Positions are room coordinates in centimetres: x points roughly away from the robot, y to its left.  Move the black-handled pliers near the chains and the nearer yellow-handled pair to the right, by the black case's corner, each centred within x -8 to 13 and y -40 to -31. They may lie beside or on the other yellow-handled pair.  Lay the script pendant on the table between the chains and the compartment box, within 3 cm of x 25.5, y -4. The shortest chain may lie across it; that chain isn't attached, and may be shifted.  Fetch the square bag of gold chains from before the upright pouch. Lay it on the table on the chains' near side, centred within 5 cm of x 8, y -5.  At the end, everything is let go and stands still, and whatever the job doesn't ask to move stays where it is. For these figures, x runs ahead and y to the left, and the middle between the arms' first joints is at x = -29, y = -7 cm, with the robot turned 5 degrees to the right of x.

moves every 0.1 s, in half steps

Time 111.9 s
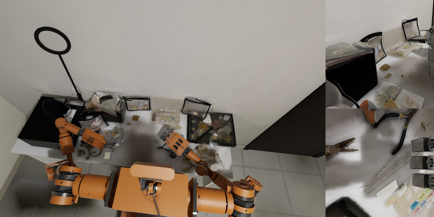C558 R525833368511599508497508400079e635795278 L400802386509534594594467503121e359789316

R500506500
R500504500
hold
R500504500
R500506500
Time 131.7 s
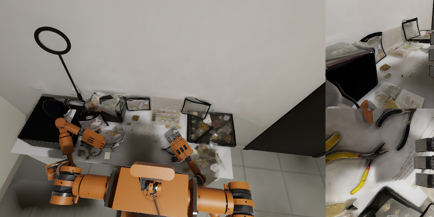C558 R535832359516599500466506406087e602800236 L400802386509534594594467503121e359789316

R500504500
R500504500
R500504500
R500506500
R500504500
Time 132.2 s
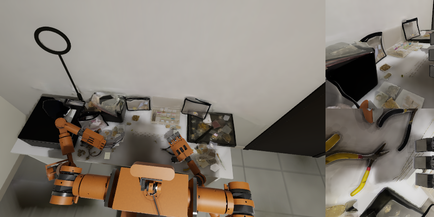C558 R535834359516599500466506406087e603800236 L400802386509534594594467503121e359789316

R500504500
R500504500
R500506500
R502504500
R500504500
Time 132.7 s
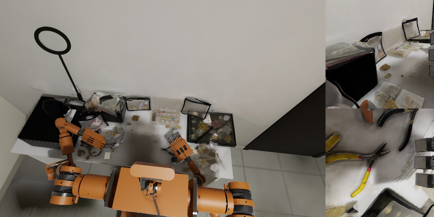C558 R535834359516599500466506406087e604800236 L400802386509534594594467503121e359789316

R500500500
R500500500
hold
R500500500
R502498498
hold
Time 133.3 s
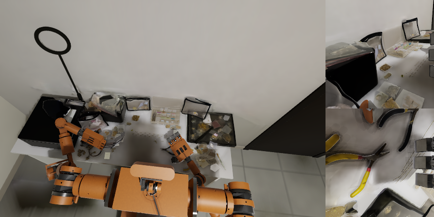C558 R535834359516599500466506406087e604800236 L400802386509534594594467503121e359789316

hold
hold
R498500502500500500490
R498500502500500500490
R500502502500500500494
R500504500500500500491
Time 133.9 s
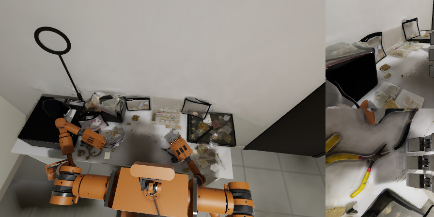C558 R535834359516599500466506406069e604800236 L400802386509534594594467503121e359789316

R498504500500500500495
R500502502500500500493
R494502501
R488502501
R490502501
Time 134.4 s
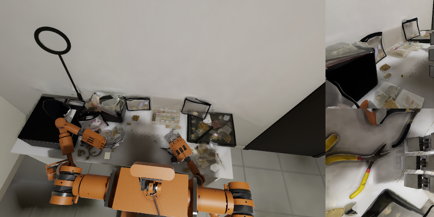C558 R534835359516599501466506406062e603801236 L400802386509534594594467503121e359789316

R490500499
R488500499
R488500501
R490500501
R490500501
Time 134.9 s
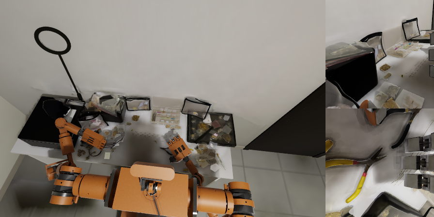C558 R532835359516599501466506406062e600801237 L400802386509534594594467503121e359789316

R490500501
R492500501
R494500501
R494500499
R494500499
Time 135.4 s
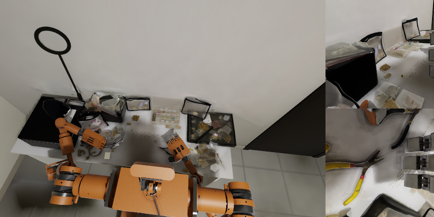C558 R530835359516599501466506406062e598801237 L400802386509534594594467503121e359789316

R494500501
R494500501
R494500501
R494500501
R494500501
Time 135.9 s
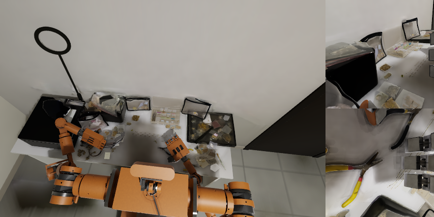C558 R529834360516599501466506406062e597801237 L400802386509534594594467503121e359789316

R494502501
R496502500
R496500500
R496500500
R496500500
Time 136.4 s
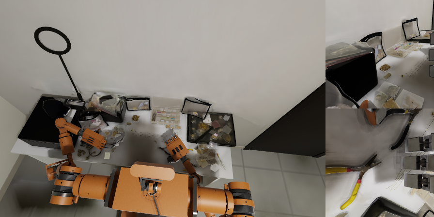C558 R528835360516599501466506406062e596801237 L400802386509534594594467503121e359789316

hold
hold
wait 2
R497498494499500506515
R495496490499500512515
R497496494501500510500
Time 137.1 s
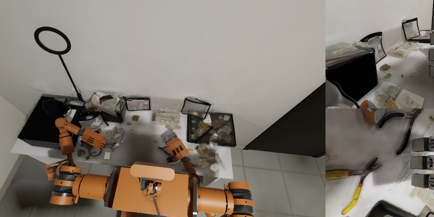C558 R527835358511599500466504406077e598801236 L400802386509534594594467503121e359789316

R502500496496502504508
R501502494492502503510
R500502498492502503500
R500506500492500503500
R500508500492500503500
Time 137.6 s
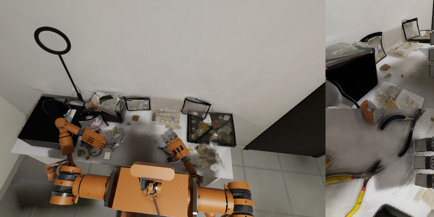C558 R526835357509599494465498406086e596801236 L400802386509534594594467503121e359789316

R500506502492502503500
R500504502494502503500
R500504500496500502494
R500506500496500502494
R500506500
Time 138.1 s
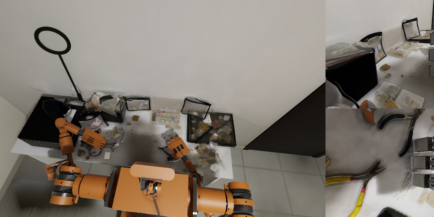C558 R526836358506599490464493407079e593801236 L400802386509534594594467503121e359789316

R500506498496500500500
R500506498
R500506498496500500492
R500506496498500500492
R500504496
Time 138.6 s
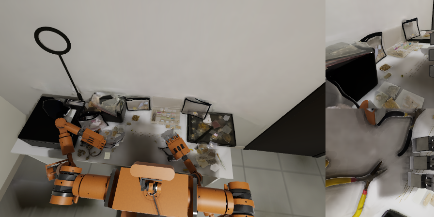C558 R526836358504599488464490407071e593801236 L400802386509534594594467503121e359789316

R502504498500500500492
R502504496500500500493
R502504496
R502504496500500498494
R502504496500500498494
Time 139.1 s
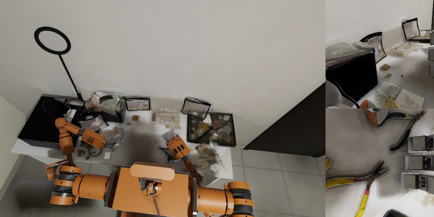C558 R527837357504599488463490407056e593801236 L400802386509534594594467503121e359789316

hold
hold
hold
hold
R498492500508498497515
R498484502514498495515
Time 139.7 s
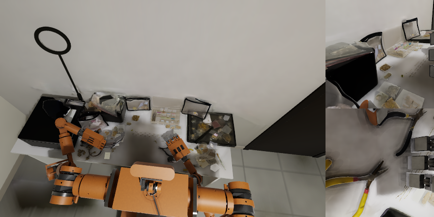C558 R527836357506599491464494407070e595800235 L400802386509534594594467503121e359789316

R500484496516498494515
R501484488518498494511
R501492488512498495505
R501498494506500497500
hold
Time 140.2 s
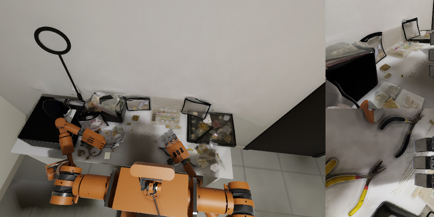C558 R527834355511599501465505406085e600800234 L400802386509534594594467503121e359789316

R500502500
R500504500
R500502500
R500504502
R500506502
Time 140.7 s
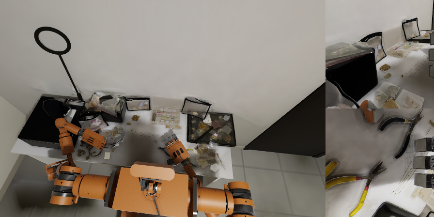C558 R526835355509600501465505407085e600800234 L400802386509534594594467503121e359789316

R500506500
R500506500
R502506502
R502506502
R502506500
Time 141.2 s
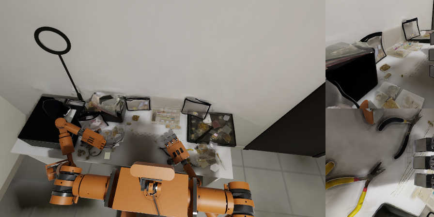C558 R526835355508600502465505407085e601800234 L400802386509534594594467503121e359789316

R504504500
R504504500
R502504500
R502504500
R502504500
R504504502
R504504500
R502504500
R504500500
R506494499
R506494501
R508496503
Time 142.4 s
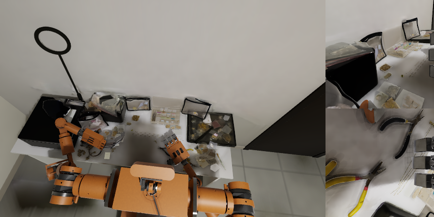C558 R527835355510599502465505406085e601800234 L400802386509534594594467503121e359789316

R506498503
R506502503
R506504503
R506504503
R504506502
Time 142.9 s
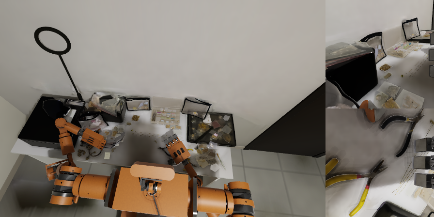C558 R527835355509600501465504406085e602800234 L400802386509534594594467503121e359789316

R504508502
R502508502
R502506502
R506508501502500496493
R506508499502500496493
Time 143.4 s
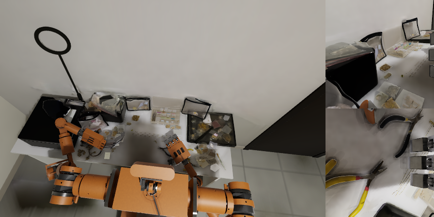C558 R527835355507600501465503406077e603800235 L400802386509534594594467503121e359789316

R508508499503500494500
R506504499502500496493
R506506499502500496494
R504506498
R504506498502500498492
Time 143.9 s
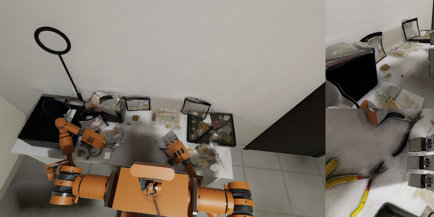C558 R527836355509600502466505406066e604800235 L400802386509534594594467503121e359789316

R504508498500500498493
R504508498
R504508498502500498492
R504508498500500498493
R504508498
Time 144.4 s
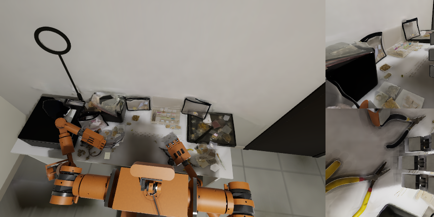C558 R527836354508600501465504406055e606800236 L400802386509534594594467503121e359789316

R504506500
R504506500
R504506500
R504504500
R504504500
R504504500
R504506500
R502504500
R502504500
R502504502500490502500
R498504504500480504500
R504506504500482502500
R505502508500486502500
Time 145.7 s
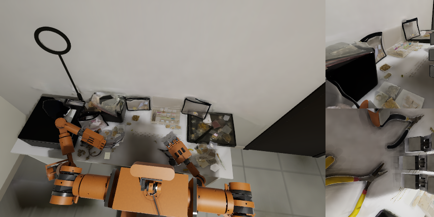C558 R527837354503600501476502403055e618800245 L400802386509534594594467503121e359789316

R503506506498486502500
R501506506496484502500
R503506506498488500500
R505506506498490498500
R502506504498488498500
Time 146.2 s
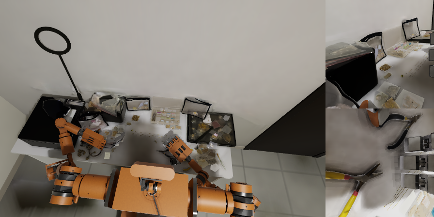C558 R526837355500600498488498401055e629798257 L400802386509534594594467503121e359789316

R502506504496486498500
R502508504496486498500
R502508504498492498500
R504508502498498498494
R500500500500500500500
